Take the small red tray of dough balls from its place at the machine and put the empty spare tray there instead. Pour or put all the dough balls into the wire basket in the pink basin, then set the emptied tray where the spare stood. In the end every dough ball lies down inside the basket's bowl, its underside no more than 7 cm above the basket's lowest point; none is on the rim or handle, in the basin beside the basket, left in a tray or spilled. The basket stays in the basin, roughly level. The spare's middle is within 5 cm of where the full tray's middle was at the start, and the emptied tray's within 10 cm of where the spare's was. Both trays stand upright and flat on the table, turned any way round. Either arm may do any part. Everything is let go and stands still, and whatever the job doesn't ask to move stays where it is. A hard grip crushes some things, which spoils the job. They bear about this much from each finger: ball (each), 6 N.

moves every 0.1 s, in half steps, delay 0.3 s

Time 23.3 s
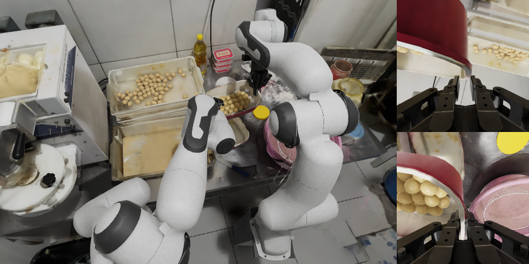C561 R563706411503587450594514532005e571626327 L503698403482541589408525470027e466631253

R501482504507504509495 L503492429489504506500
R514486498503506510495 L499522439483504505500
R546496483500510510495 L495552452478502503500
R574506471496514513495 L492566459474502502500
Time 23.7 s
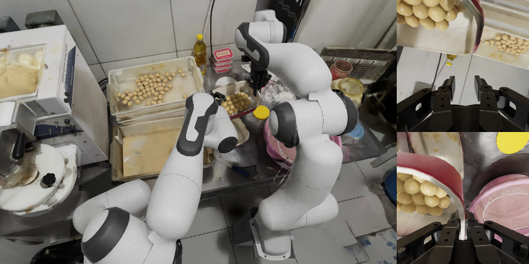C561 R563705411503587452594514532005e571626327 L504687399482538591408527471030e462630250

R608514451492520515495 L494572460468502501500
R630516438493522517495 L498574458465502499500
R648516425494524515495 L507596454453500499500
R655516418498526512495 L515620451443500497500
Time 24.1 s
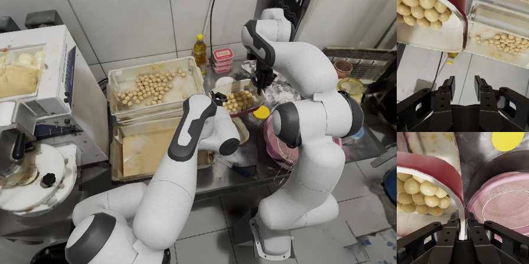C561 R571704410498587451595517525005e574624325 L504686396482541589409528469030e456628248

R655516412501526510495 L524644448433496496500
R652516410503526510495 L534658446426496495500
R649518405503526508495 L546678442423492498500
R649520401503526506495 L557690437421490498500
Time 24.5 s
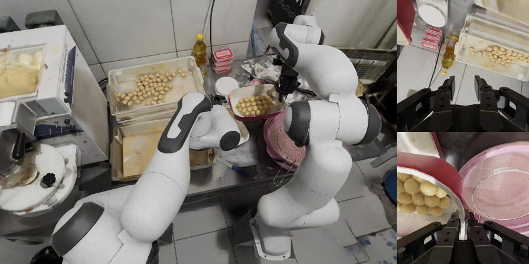C561 R597707400487585449597521510005e581622321 L504692393481555581412526461030e450622255

R646522395503526504495 L571700422429486499500
R645522391502524502495 L576686416439486499500
R597516421502514502495 L571650424453490497500
R595516417502514502495 L588640424471486494500
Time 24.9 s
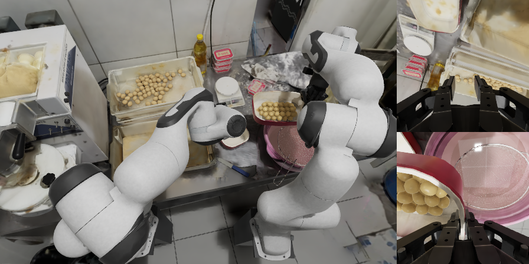C561 R622709387477585453597523494005e587620315 L506712389475575560416514447030e445616276

R554510445502506500495 L575616436479490495500
R577514432502510500495 L587640420492488503500
R600516412502516500495 L591646417506486511500
R627520388502520498495 L597648419519486515500
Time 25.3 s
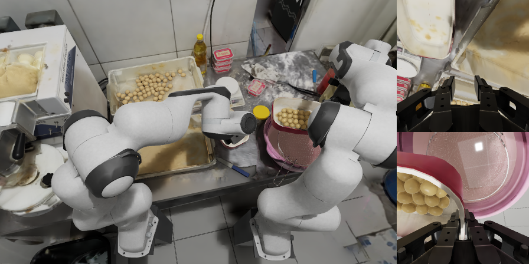C561 R638711375471585456596524483005e592619312 L513726385470581550423510437030e441617306

R643522373499522494495 L592642425525488516500
R644524369494524489495 L581636437527490516500
R635524376491522483495 L556618453519496515500
R628526385487518480495 L535604462510500513500
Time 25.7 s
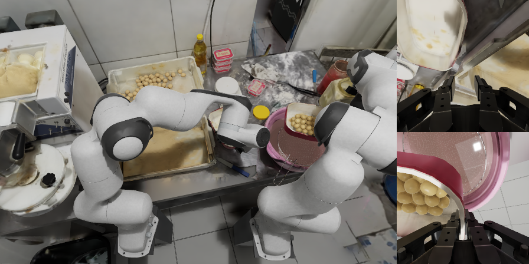C561 R655713362468586460593522471005e595619309 L524739380461574555430516430030e448627325

R611526404487514482495 L518592471500504510500
R597526419487512482495 L508584474495506509500
R574520440488510486495 L507570467493508509500
R556514455488506488495 L510560456493510507500
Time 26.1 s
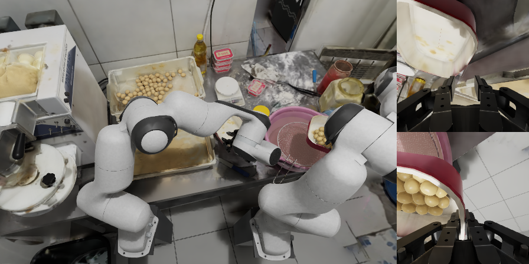C561 R675715343471587461590512458005e600619307 L529749380456566561434521428030e459637333

R535508477491504493495 L514554447493512507500
R523504488493500495495 L516550443493512507500
R517502495495500497495 L516550443493512507500
R516502496495498497495 L516550443493512507500
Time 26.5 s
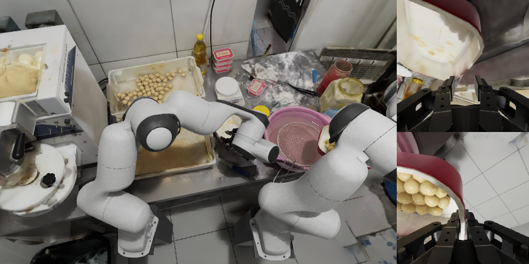C561 R684718335473587459588505454005e602620307 L528751383454566560435521427030e461639335

R513502494495498497495 L513546450495510507500
R513502494495498497495 L505532465497508507500
R511502494 L497516482
R508502497 L494500499
